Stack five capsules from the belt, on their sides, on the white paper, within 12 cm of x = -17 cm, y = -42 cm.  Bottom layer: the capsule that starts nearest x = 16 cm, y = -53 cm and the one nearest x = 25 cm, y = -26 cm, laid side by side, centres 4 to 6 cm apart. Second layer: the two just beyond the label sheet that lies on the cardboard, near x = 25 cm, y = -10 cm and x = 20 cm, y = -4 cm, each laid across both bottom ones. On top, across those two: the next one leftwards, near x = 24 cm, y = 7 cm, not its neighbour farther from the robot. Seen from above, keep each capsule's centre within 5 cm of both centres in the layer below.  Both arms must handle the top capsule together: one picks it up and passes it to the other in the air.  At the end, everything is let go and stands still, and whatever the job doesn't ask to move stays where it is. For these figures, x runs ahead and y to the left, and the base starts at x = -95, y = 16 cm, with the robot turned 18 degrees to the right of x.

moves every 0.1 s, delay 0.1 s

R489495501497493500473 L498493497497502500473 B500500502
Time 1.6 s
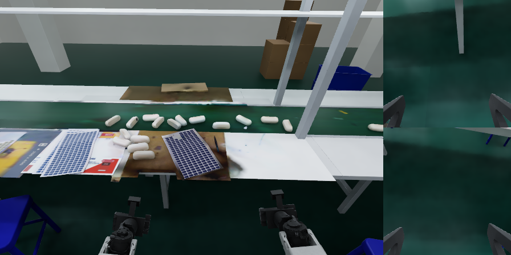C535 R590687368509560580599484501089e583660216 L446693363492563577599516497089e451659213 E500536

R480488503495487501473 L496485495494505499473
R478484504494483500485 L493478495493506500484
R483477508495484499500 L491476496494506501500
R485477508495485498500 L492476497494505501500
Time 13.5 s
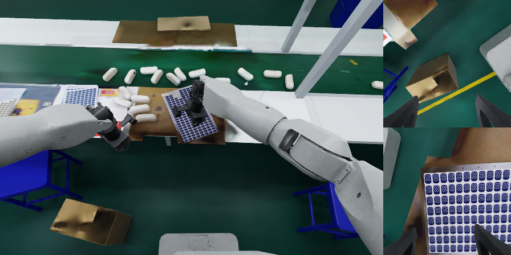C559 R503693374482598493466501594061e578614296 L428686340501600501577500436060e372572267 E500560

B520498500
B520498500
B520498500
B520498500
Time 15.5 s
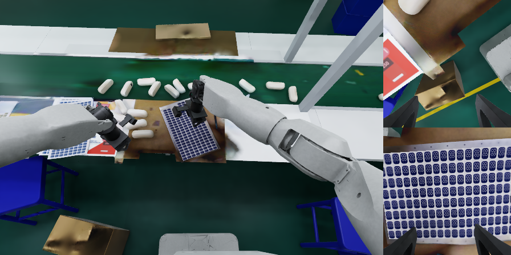C559 R500690372482598493466501594061e575611294 L424683338501600501577500436060e369570265 E500560

B520498500
B520498500
B520499500
B520499500
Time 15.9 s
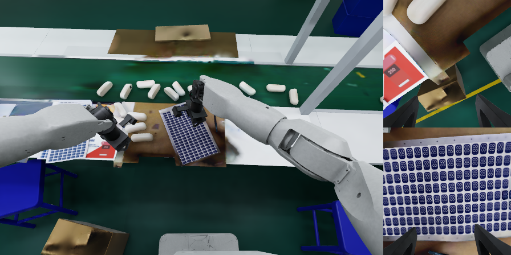C560 R504690370482598493466501594061e579611292 L429683336501600501577500436060e373569263 E500560

B519499500
B519498500
B519498500
B519498500
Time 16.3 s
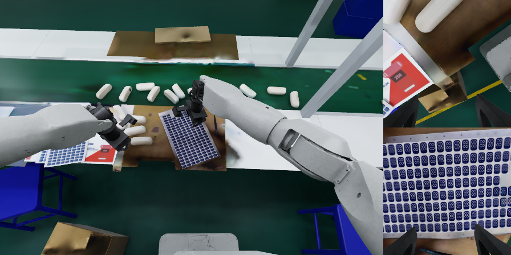C560 R502692368482598493468501595061e575613288 L426684336501600501576500434060e368571264 E500560

B520498500
B520498500
B520498500
B520498500
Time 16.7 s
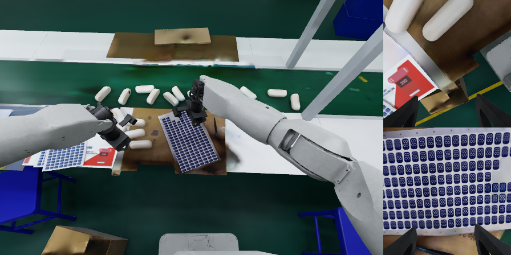C560 R500691370482598493466501594061e575613291 L425684336501600501577500436060e369571262 E500560

B520498500
B520498500
B520498500
B519498500
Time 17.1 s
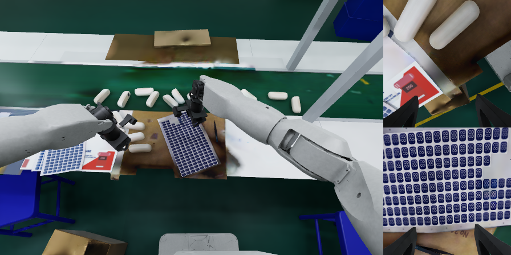C560 R503689371482598492465501594061e578610293 L428682336501600501577500437060e372569263 E500560

B519498500
B519498500
B520498500
B520498500
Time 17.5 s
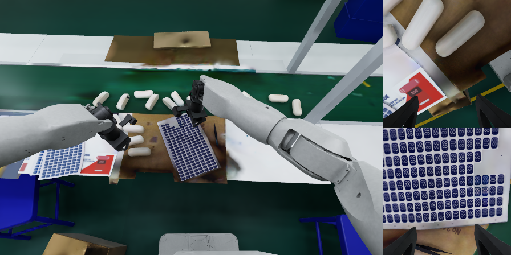C559 R502692372482598493466501594061e577613293 L426684338501600501577500436060e371571264 E500560

B520498500
B520498500
B520498500
B520498500
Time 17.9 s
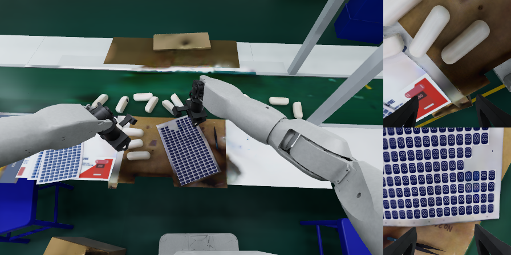C560 R502692370482598492465501594061e578613292 L427685335501600501577500437060e372572261 E500560

B520498500
B519499500
B519499500
B519499500
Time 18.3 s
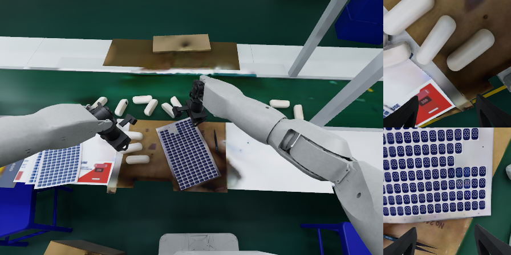C560 R503691370482598493466501594061e579612291 L428684335501600501577500436060e373570262 E500560

B520498500
B520498500
B520498500
B520498500
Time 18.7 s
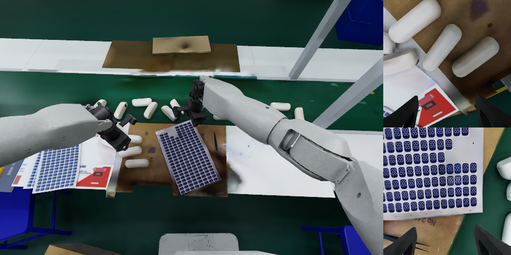C560 R500685370482598493465501594061e576607291 L425678335501600501577500437060e370565261 E500560

B520498500
B519498500
B519498500
B519498500
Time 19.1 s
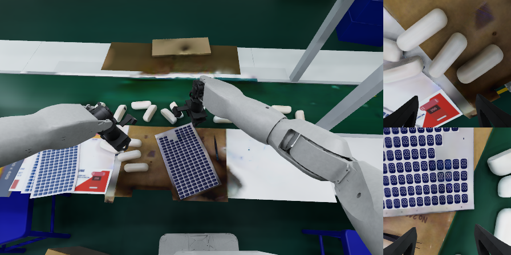C559 R504690370482598493466501594061e579611291 L429683336501600501577500436060e373570262 E500560

B520498500
B520498500
B520498500
B520498500
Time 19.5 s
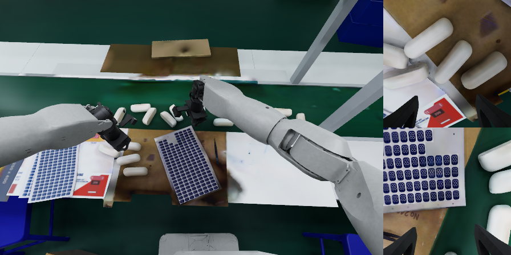C560 R500691368482598493466501594061e574613289 L424684334501600501577500436060e368571261 E500560

B520498500
B520498500
B519498500
B519498500
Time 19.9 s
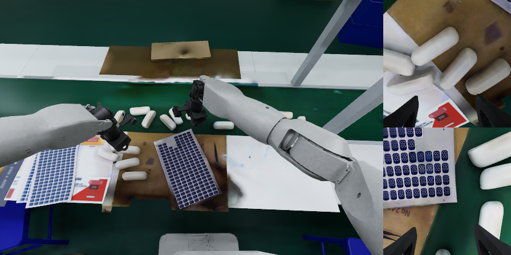C559 R497689372482598493466501594061e572611293 L422682337501600501577500436060e366569264 E500560

B519498500
B520498500
B520498500
B520498500
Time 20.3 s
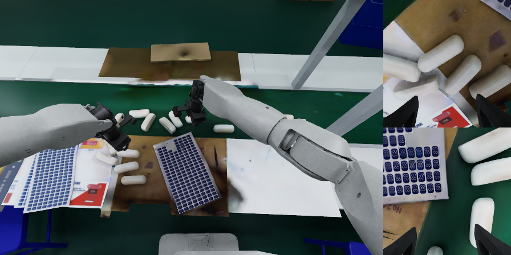C560 R503692371482598493466501594061e578614292 L428685336501600501577500436060e372572263 E500560

B520499500
B520499500
B515499500
B510499500
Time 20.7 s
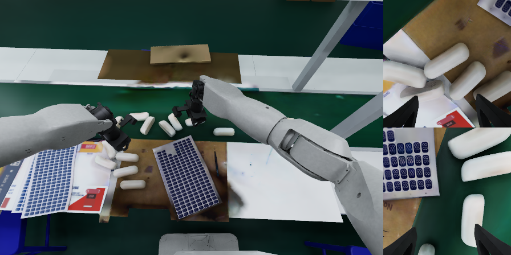C560 R502691368482598493466501594061e577612289 L427684334501600501577500436060e371570260 E500560

B505499500
hold
hold
hold
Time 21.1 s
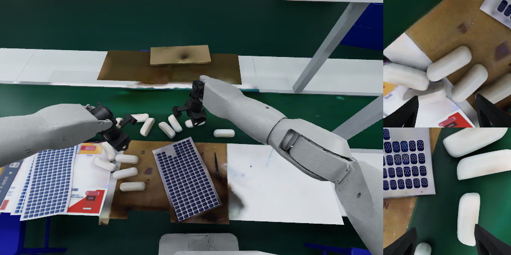C560 R507692371483598492465501594061e583613293 L432685336501600501578500437060e377572262 E500560

B506499500
B511499500
B516499500
B519499500
B519499500
B520499500
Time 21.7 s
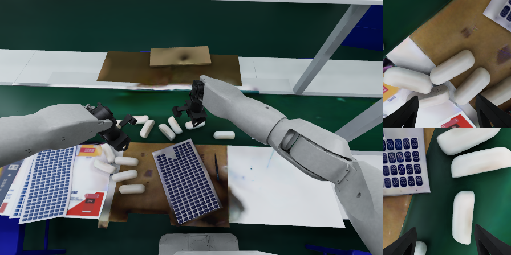C560 R502694371483598492464501593061e578615294 L427687336501600501578500437060e373573262 E500560

B519499500
B520499500
B515499500
B510499500
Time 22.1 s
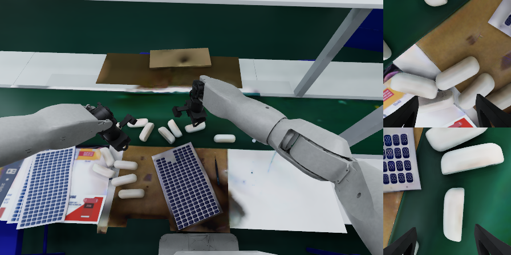C560 R504693371482598492465501594061e579615293 L429686336501600501578500437060e374573262 E500560

B505499500
hold
hold
hold
